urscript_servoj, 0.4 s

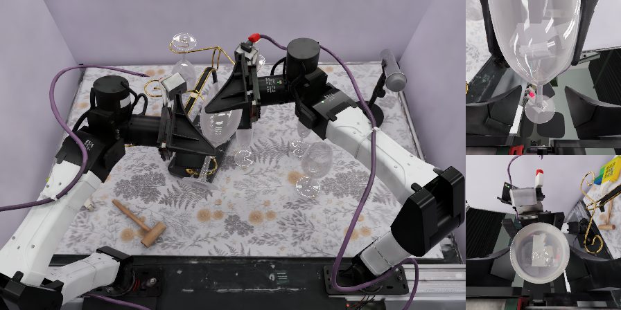R joints 34 88 82 1 -61 72, 231 51 403, -8 100 -6, 25 -4 -97, 75. L joints -22 62 67 -23 69 -59, 147 59 390, -4 -99 -12, -25 -10 96, 86. Camera -190 3 940, 52 2 -85, 0 -100 -2
servoj([0.5876, 1.5367, 1.4296, 0.0239, -1.0577, 1.2623]) # right
rq_move(45) # right
servoj([-0.3853, 1.0870, 1.1711, -0.4096, 1.2122, -1.0223]) # left
rq_move(15) # left

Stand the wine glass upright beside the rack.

servoj([0.5365, 1.3695, 1.2347, -0.1108, -0.9848, 0.8960]) # right
rq_move(159) # right
servoj([-0.1516, 1.1126, 1.3339, -0.8358, 1.3370, -0.6934]) # left
rq_move(0) # left
